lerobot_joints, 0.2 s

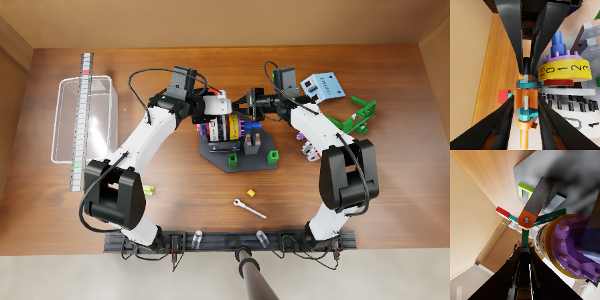R joints 12 110 75 -15 -50 104, 416 -15 148, 21 85 -49, -89 -5 -46, 14. L joints -16 103 78 -30 25 69, 411 45 154, 35 -57 -74, -92 -7 -39, 37. Camera 29 18 894, 30 0 -95, -1 -100 -1
{"right_j1.pos": 12.3, "right_j2.pos": 109.9, "right_j3.pos": 74.8, "right_j4.pos": -15.2, "right_j5.pos": -50.3, "right_j6.pos": 104.4, "right_grip.pos": 15, "left_j1.pos": -16.3, "left_j2.pos": 102.9, "left_j3.pos": 77.9, "left_j4.pos": -30.4, "left_j5.pos": 25.2, "left_j6.pos": 68.5, "left_grip.pos": 37}

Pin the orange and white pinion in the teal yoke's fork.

{"right_j1.pos": 12.8, "right_j2.pos": 110.4, "right_j3.pos": 75.5, "right_j4.pos": -15.9, "right_j5.pos": -51.4, "right_j6.pos": 103.8, "right_grip.pos": 0, "left_j1.pos": -16.3, "left_j2.pos": 102.9, "left_j3.pos": 77.9, "left_j4.pos": -30.5, "left_j5.pos": 25.2, "left_j6.pos": 68.5, "left_grip.pos": 0}
